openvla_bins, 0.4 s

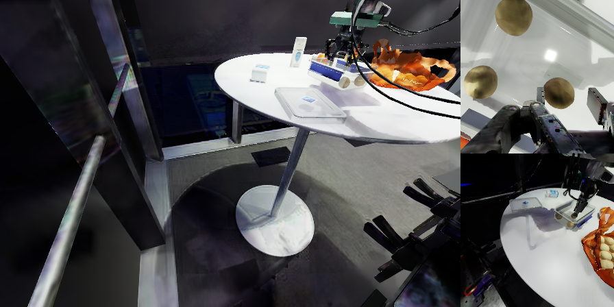R 414 -326 713, -4 77 64, -78 -42 46, 50. Camera 226, 4 -77 -64

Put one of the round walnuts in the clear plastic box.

130 103 107 128 127 125 145
